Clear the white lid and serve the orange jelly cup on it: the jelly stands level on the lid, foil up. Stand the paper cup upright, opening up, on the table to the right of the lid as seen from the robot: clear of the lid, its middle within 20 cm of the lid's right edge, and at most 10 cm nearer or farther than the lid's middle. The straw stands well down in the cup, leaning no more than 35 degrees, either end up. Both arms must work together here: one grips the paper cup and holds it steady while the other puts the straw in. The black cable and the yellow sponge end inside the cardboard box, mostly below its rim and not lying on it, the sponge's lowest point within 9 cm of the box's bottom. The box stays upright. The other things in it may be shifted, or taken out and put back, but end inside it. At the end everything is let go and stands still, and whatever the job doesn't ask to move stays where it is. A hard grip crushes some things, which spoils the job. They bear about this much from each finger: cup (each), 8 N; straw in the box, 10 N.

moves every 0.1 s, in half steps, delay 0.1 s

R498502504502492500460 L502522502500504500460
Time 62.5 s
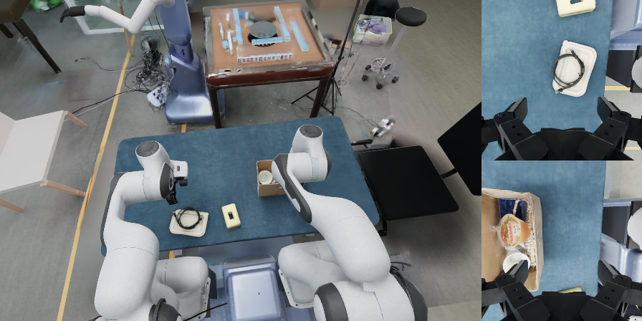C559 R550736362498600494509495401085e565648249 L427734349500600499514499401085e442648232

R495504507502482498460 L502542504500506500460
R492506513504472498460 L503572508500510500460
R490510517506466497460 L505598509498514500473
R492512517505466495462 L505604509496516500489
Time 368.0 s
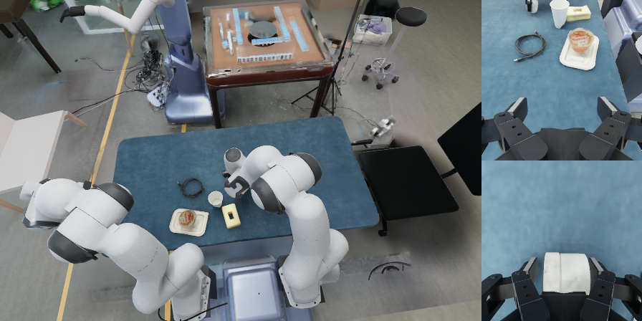C559 R486802403499598519599498515061e531660327 L355760346571570510514500401085e401653295

R500496496
R499496494
R497496494
R499496494
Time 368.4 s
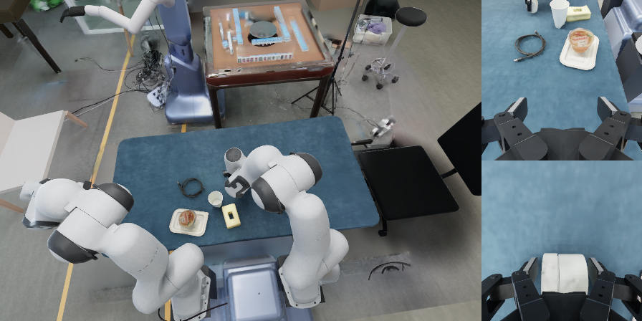C559 R486802403499598519599498515061e531660327 L355760346571570510514500401085e401653295

R498496496
R500496496
R502496496
R502496496
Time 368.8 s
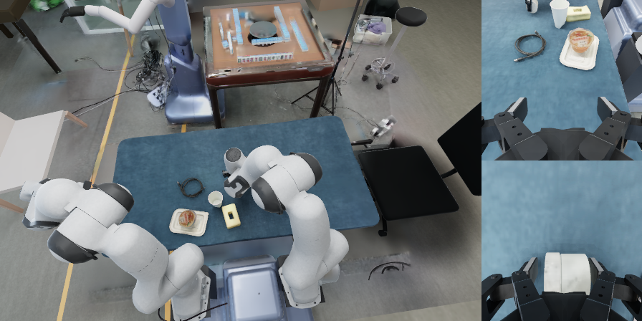C559 R485802403499598519599499515061e531659327 L355760346571570510514500401085e401653295

R502498496
R505500495
R505500495
R502500496
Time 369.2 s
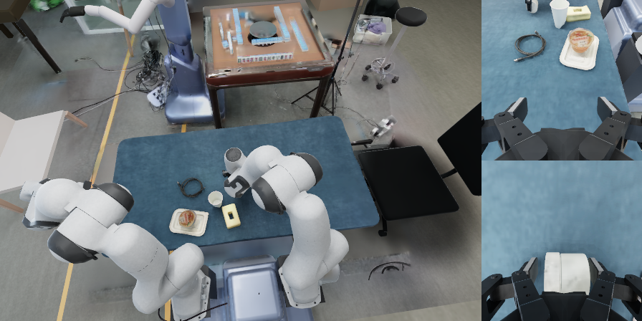C559 R486802402499598518599499515061e531659327 L355760346571570510514500401085e401653295

hold
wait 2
R500486498
R501474494
R501446490
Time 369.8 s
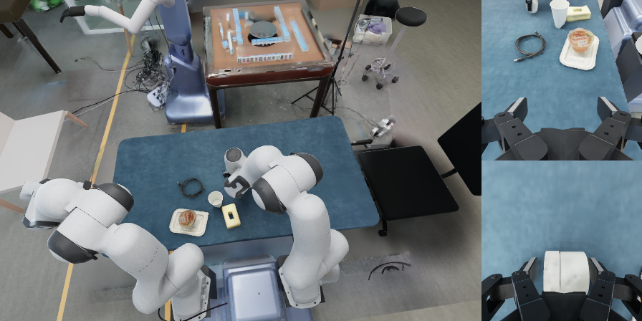C559 R486801402499598518599499515061e532658325 L355760346571570510514500401085e401653295

R504424484
R504394482500500498460
R506374481500500498460
R506358481500500500460
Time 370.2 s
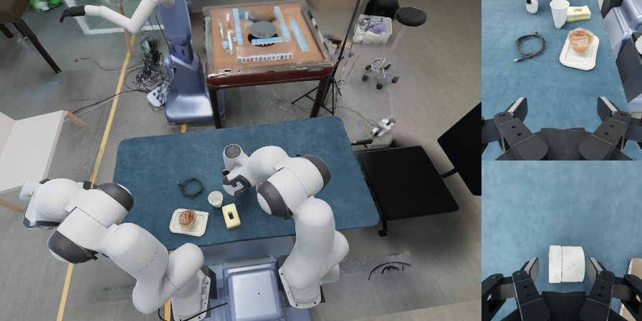C559 R485789401499598518599498515045e537652319 L355760346571570510514500401085e401653295

R508350481500500500460
R516350482500500500469
R520352484500500500482
R556376486498502500495
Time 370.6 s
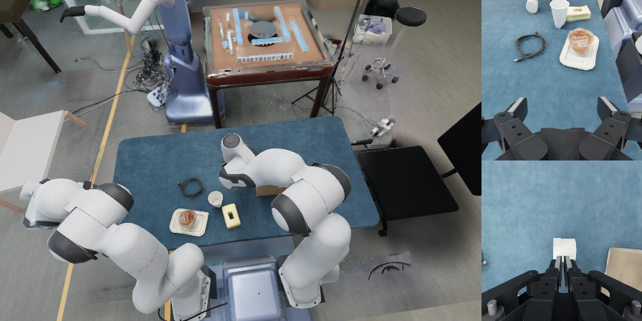C559 R486766399499598518599498515001e546645306 L355760346571570510514500401085e401653295

R586402488496504500500
R606444492496506500500
R613476495494508499500
R609498495494508501499
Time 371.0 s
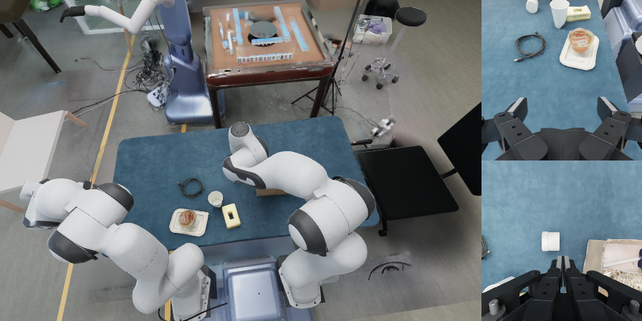C559 R499752397499599516599498514001e554641295 L355760346571570510514500401085e401653295

R575506497496506502499
R571506496496504500499
R573502498496504500499
R585500498494506501499
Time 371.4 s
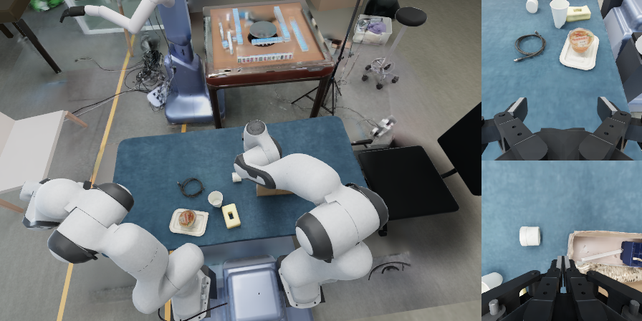C559 R511753396500599514599499512001e558641291 L355760346571570510514500401085e401653295

R568498500496506502499
R574496501496506502499
R579494499496506502499
R589496498496506502499
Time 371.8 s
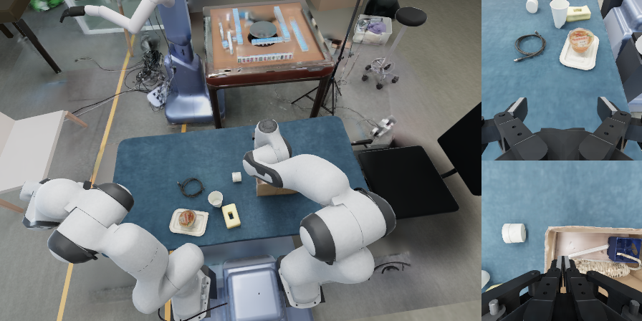C559 R524754396500599510600499510001e561640289 L355760346571570510514500401085e401653295

R569496498
R573500498496504500499
R575506497496504500499
R583510498496506500499
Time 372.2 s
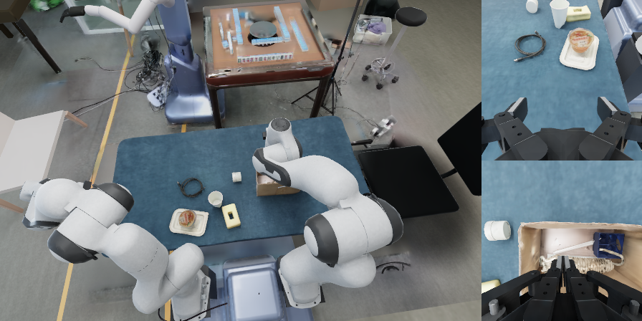C559 R535754396500600508600500508001e563640287 L355760346571570510514500401085e401653295

R577534499496506500499
R564554499
R542554503
R523560511
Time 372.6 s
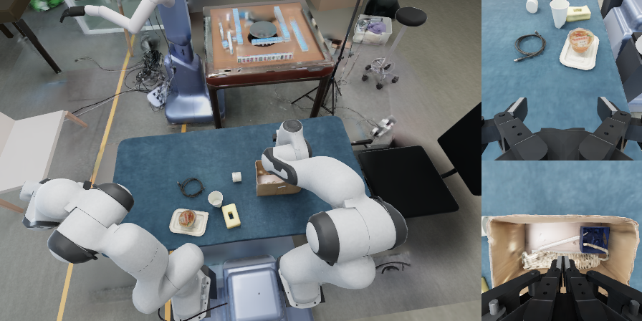C559 R544758394500600506600500506001e564640288 L355760346571570510514500401085e401653295

R510562515
R506560521
R504556521
R505548523
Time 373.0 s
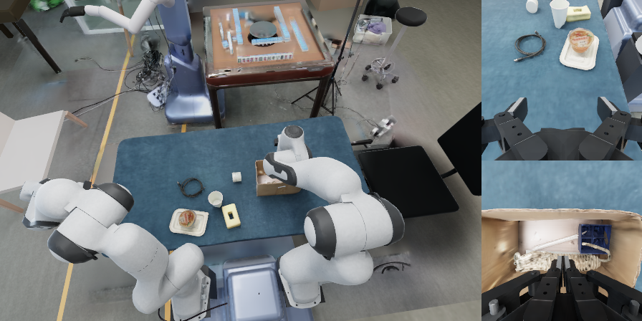C559 R544766393500600506600500507001e563640291 L355760346571570510514500401085e401653295

R506540521
R506534521
R506532521
R506532519
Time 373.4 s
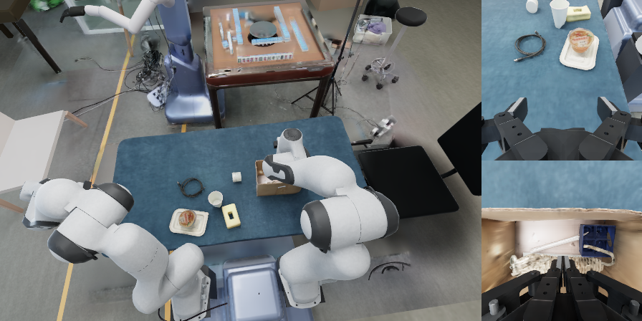C559 R544770393500600506600500506001e561641294 L355760346571570510514500401085e401653295

R506532519
R506528519
R506524519
R506518521
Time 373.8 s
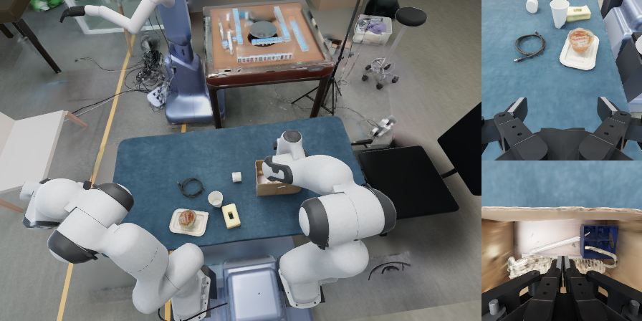C559 R544772393500600506600500506001e561641296 L355760346571570510514500401085e401653295

R506514521
R504512519
R504512519
R504512517
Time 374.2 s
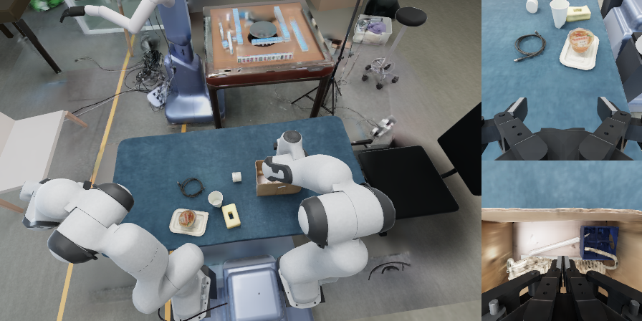C559 R545773394500600507600500506001e560641297 L355760346571570510514500401085e401653295

R501510512
R497504510
R495500507
R495496505
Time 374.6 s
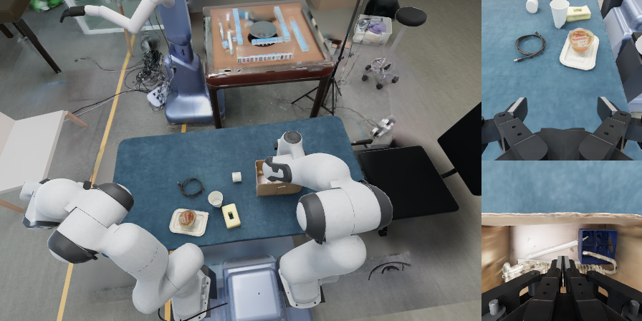C559 R545775395500600507600499506001e560642299 L355760346571570510514500401085e401653295

R498496502
R500496500
R502498496
R500498496
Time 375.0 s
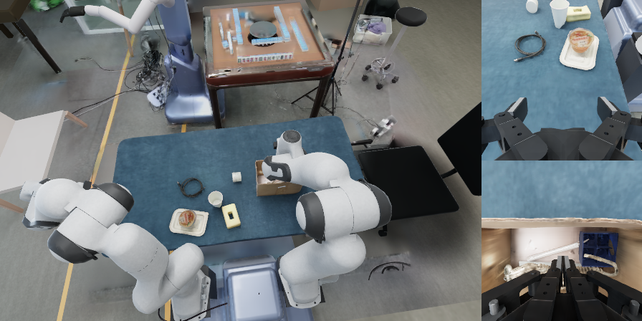C559 R545774396500600507600499506001e559642300 L355760346571570510514500401085e401653295

R500498496
R500498496
R500498496
R500498496
R500498496
R500498496
R500512496
R500524496
R500548496498500502499
R498570498
R500586502498498500499
R499592506
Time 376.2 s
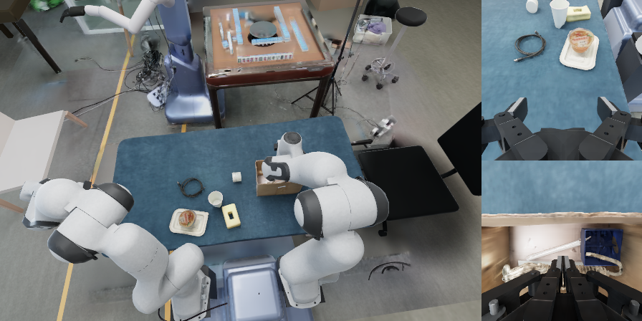C559 R545780395499600505600501504001e558643304 L355760346571570510514500401085e401653295

R499572508
R497562508
R497550510
R495538511
